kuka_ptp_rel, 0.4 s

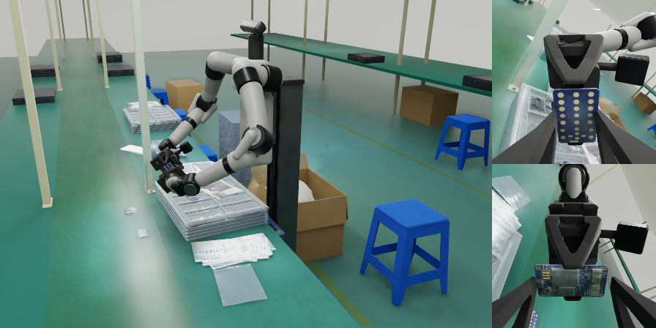R joints -10 44 -42 -89 -39 -58 1, 383 -8 219, 11 99 -5, 57 -2 82, 65. L joints -13 47 -47 -92 54 0 -69, 384 11 218, -12 -99 5, -81 12 57, 33. Torso joints 680. Base. Camera 648 1681 853, -31 -89 -34, -95 32 0

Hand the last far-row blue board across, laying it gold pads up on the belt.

R: PTP_REL {A1 -1.44, A2 5.59, A3 -0.02, A4 -5.07, A5 -1.34, A6 1.37, A7 -4.41}
R: GRIP(64.6)
L: PTP_REL {A1 -2.54, A2 1.39, A3 0.54, A4 1.14, A5 -4.98, A6 0.42, A7 -0.72}
L: GRIP(28.5)
